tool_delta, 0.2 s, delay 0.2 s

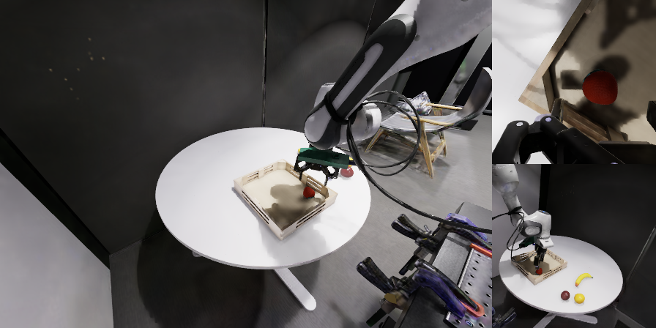R 235 440 500, 0 100 0, -92 0 40, 81. Camera 526, -2 57 82, 100 4 0

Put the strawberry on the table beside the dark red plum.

R500506552500500499487
